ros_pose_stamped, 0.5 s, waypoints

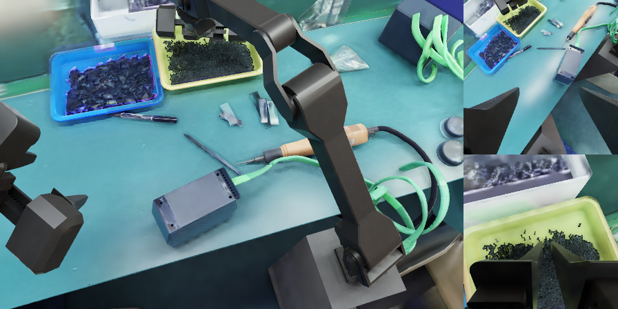R 546 -173 50, 45 -20 -87, -36 -93 3, 11. L 173 89 301, 30 -39 -87, -79 -61 0, 79. Camera -3 -66 683, 37 -11 -92, -28 -96 1
right_pose: {position: {x: 0.5461, y: -0.1726, z: 0.0496}, orientation: {x: 0.951, y: -0.172, z: 0.250, w: 0.061}}
right_gripper: {position: 0.0113}
left_pose: {position: {x: 0.1731, y: 0.0890, z: 0.3013}, orientation: {x: 0.868, y: -0.427, z: 0.228, w: 0.112}}
left_gripper: {position: 0.0793}

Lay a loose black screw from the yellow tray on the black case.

right_pose: {position: {x: 0.5764, y: -0.1642, z: 0.0127}, orientation: {x: 0.952, y: -0.171, z: 0.248, w: 0.061}}
right_gripper: {position: 0.0124}
left_pose: {position: {x: 0.1731, y: 0.0891, z: 0.3013}, orientation: {x: 0.868, y: -0.427, z: 0.227, w: 0.112}}
left_gripper: {position: 0.0788}
